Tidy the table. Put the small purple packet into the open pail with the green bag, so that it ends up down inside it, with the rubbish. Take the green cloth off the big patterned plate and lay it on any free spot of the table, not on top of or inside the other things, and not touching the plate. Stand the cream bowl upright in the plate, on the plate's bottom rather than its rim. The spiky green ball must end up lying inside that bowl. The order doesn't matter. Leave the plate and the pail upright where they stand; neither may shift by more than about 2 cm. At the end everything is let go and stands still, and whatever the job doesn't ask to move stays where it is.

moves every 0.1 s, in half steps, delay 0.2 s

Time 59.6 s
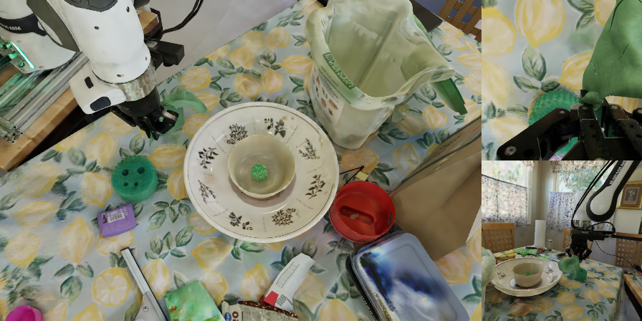C563 R452653346499600502597502477010e397502398

R484542538495474498490
R486542520496480499490
R490538508497486499490
R492534503497488499490
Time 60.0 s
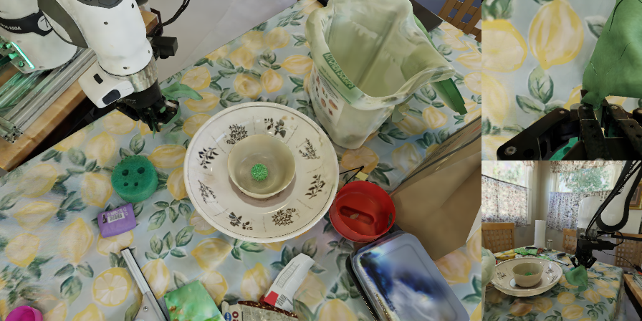C563 R451660353499600501599501489010e399503397

R494528500497490499490
R495522498497492499490
R496516495
R497514492
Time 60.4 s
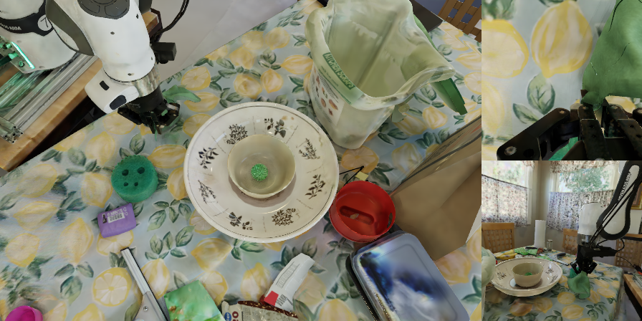C563 R450666355498600500600502494010e404505394

R499514492
R499514492
R499512492
R499506492
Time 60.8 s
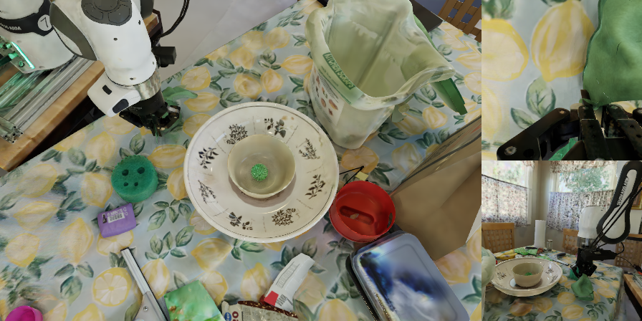C563 R450669355498600500600502496010e407507392

R499500492
R498496490
R498494490
R497494492
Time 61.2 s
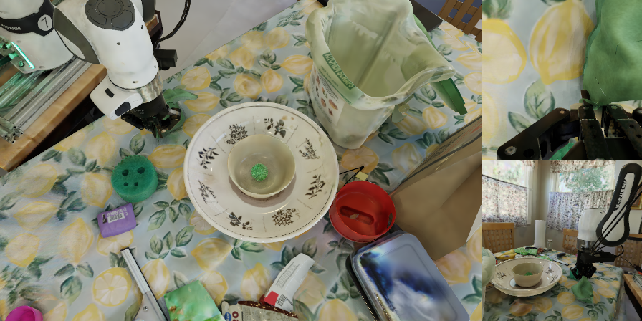C563 R450671355498600500600502496010e408508391

R496494495
R497494499
R498494501
R499496503
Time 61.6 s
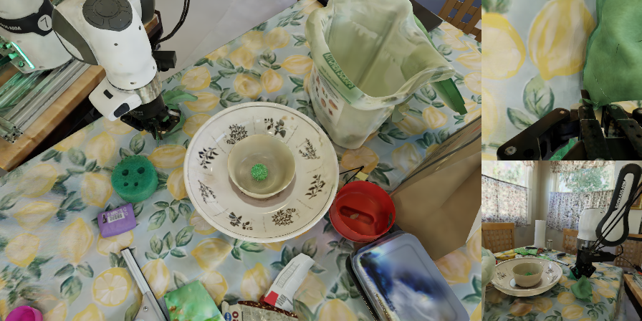C563 R450670354499600499600501496010e408508391

R499496503
R497496503
R497496503
R497496503
R497496503
R497498503
hold
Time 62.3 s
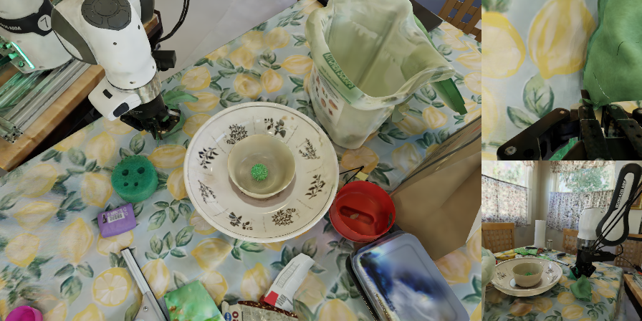C563 R450670354499600499600501496010e407508391

hold
hold
hold
hold
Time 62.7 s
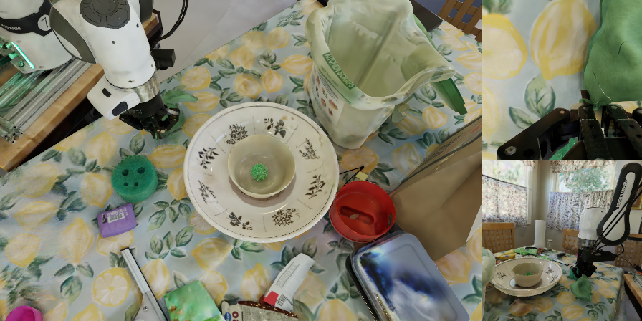C563 R450670354499600499600501496010e407507391

R500500500500500500540
R500500500500500500540
R500500500500500500540
R500500500500500500540
R500472500500500500540
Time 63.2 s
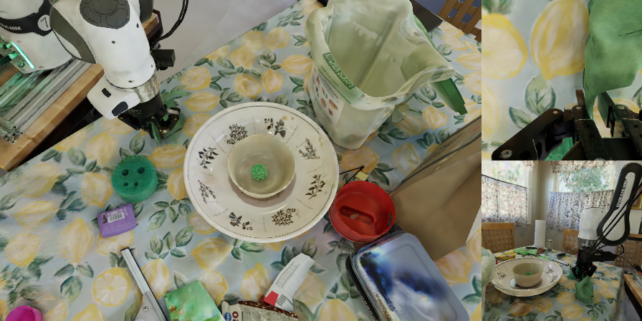C563 R450670354499600499600501496029e407507392

R500446500500500500532
R500412500500500500523
R496388501500500500514
R487396488501496502509
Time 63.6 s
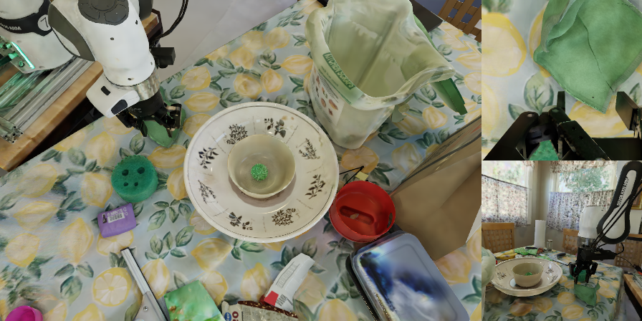C563 R450667354500600499600500496061e404506393

R480416475501492502500
R469450452501486502508
R464478430499484503505
R460502414499482504509
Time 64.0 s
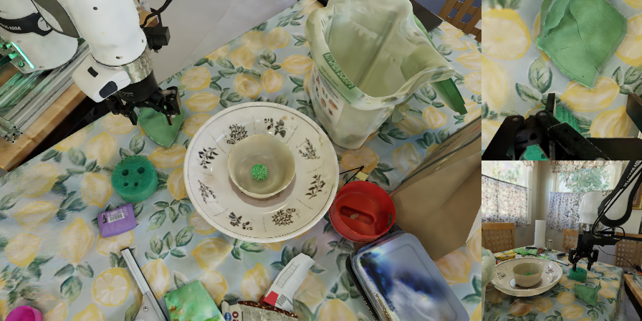C563 R450652351502600499600498500076e393500401

R463512405502482506505
R468520401502482506507
R474528399502482506500
R474534401504482505500
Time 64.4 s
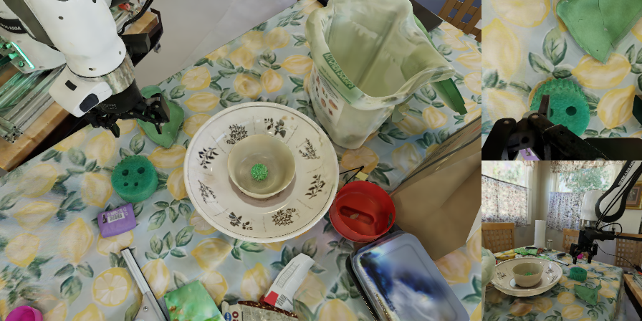C563 R444650339502600498600498509085e391500399

R474538401504482505500
R474540399504484505500
R474540399504484505500
R472542400504484505500
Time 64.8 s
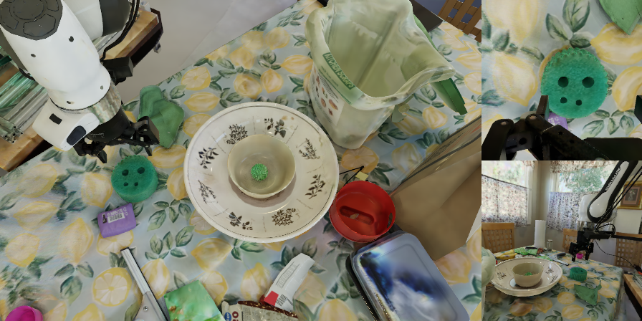C563 R440653326502600498598499518088e395503392

R471544402503482503500
R471548408503482503500
R474548418503484503500
R482544432503488503500
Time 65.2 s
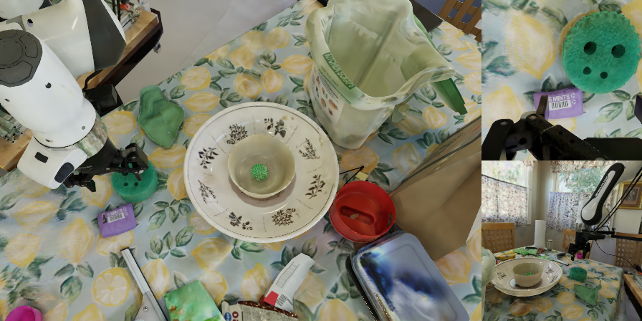C563 R435657314501600498596500527088e398507385

R491546446503492503500
R498546458504496501500
R500544466
R500540470
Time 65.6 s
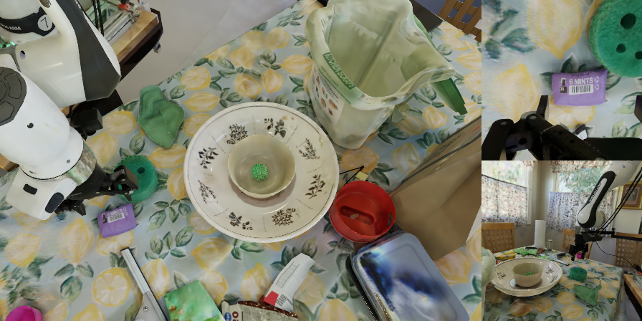C563 R431661306500600498595500532088e400510379

R502532476
R504532482
R505532485
R506534487
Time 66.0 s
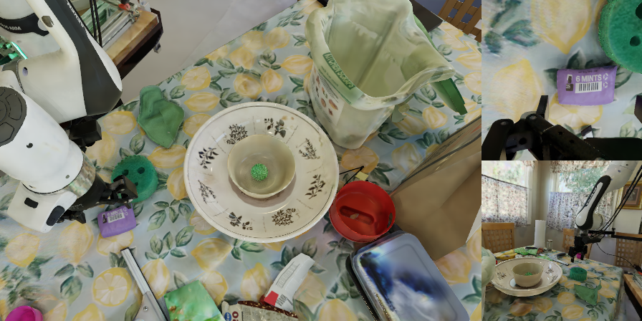C563 R430664304500600499595500532088e401513375

R506536487
R505534485
R505530485
R505524485
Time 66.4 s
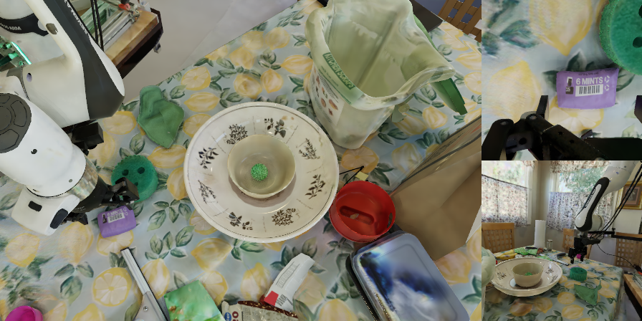C563 R430666304500600500595500532088e402514374

R505520485
R505518485
R505516485
R504516488
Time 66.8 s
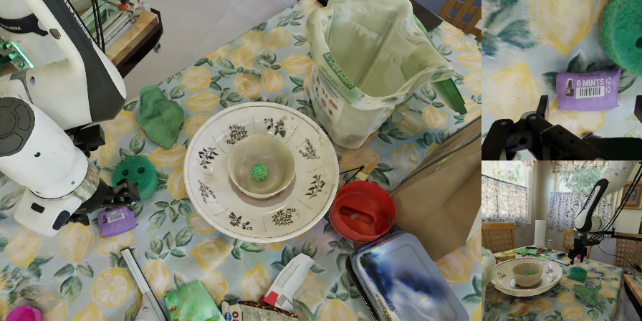C563 R431667304500600500595500532088e402515373

R503512490
R501508496
hold
hold
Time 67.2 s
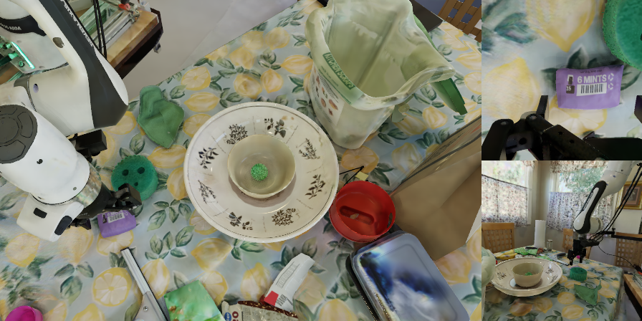C563 R431669302500600499595500532088e403516371

R501496502
R501496502
R499496503
R499496503
R499496503
R499496503
R499496503
R499496503
R499496503
R499496503
R499496503
R499498503
R498498505
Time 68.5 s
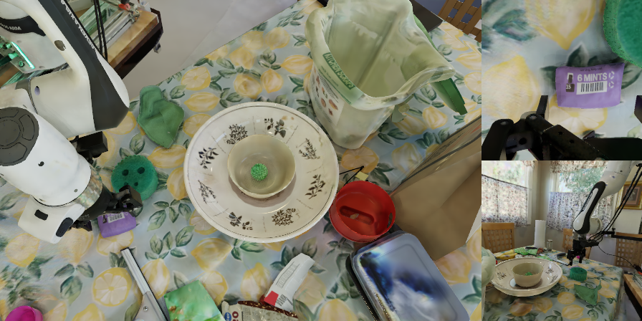C563 R431670302501600499595500532088e403517371

R498500505
R498500505
hold
hold
hold
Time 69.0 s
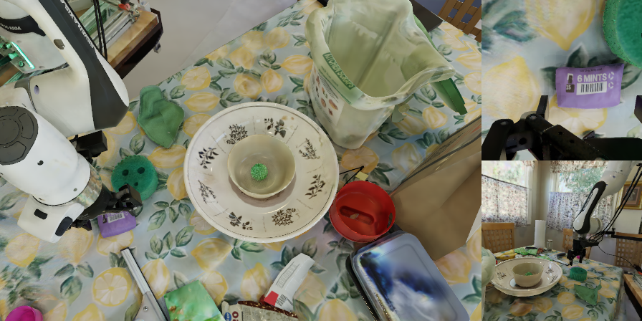C563 R431670302501600499595500532088e403516371

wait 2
R501506502
R499512504
R499516504
R501520504
R503524501
R504526501
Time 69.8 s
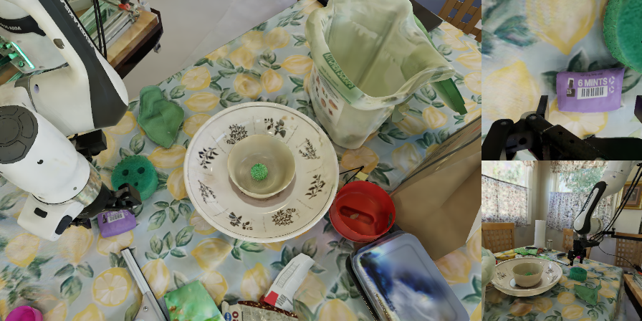C563 R430670303500600500595500532088e403516371

R504530499
R503534497
R504534494
R504534492
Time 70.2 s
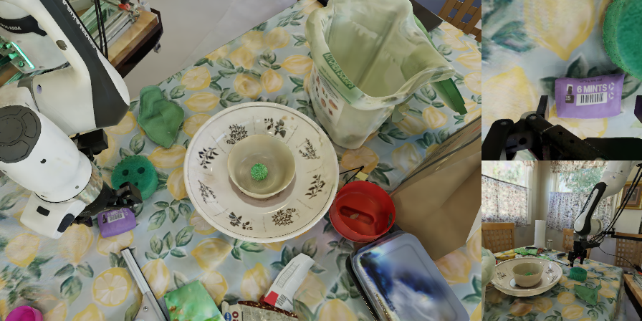C563 R431672305500600500595500532088e403517371

R503534490
R505532490
R504530488
R506528487
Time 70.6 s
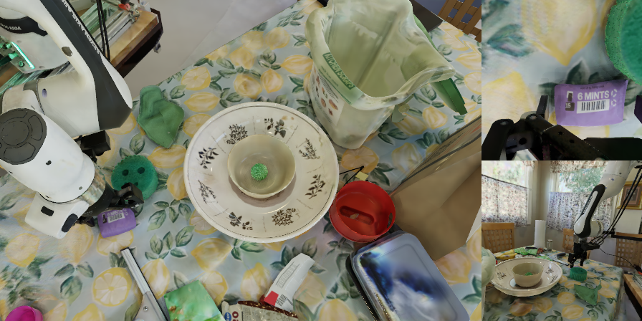C563 R430674305500600500595500532088e404518370

R505526485
R507524485
R507524485
R507524485
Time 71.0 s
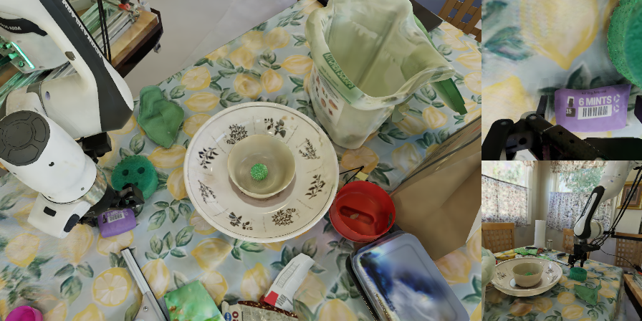C563 R430676306500600500595500532088e405519369

R506526483
R506526483
R506526483
R506526483
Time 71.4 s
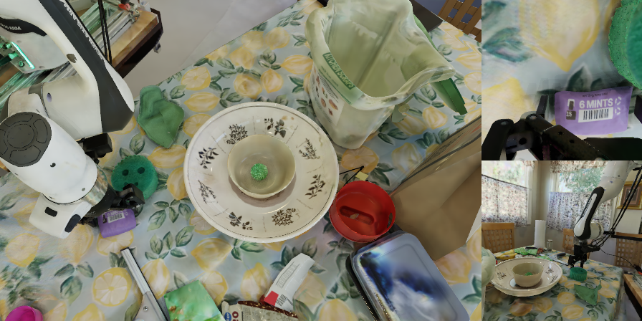C563 R430677306500600500595500532088e405520368

R509526484
R509526484
R509526484
R507526485
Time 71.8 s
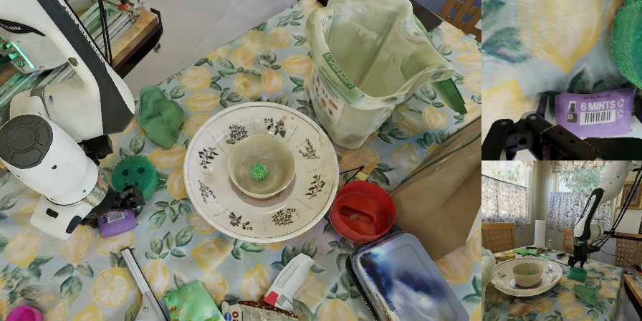C563 R430678306500600500595500532088e405520367

R507530485
R507532485
R500500500
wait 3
R501496497
R501492497
R502494499500500500460
R500494500500500500460
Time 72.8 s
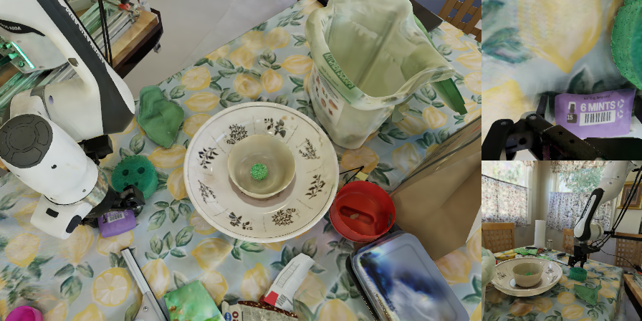C563 R430678306500600500595500532088e405520367

R500498500500500500460
R499502503503500501460
R499506504503500501460
R499506503503500501460
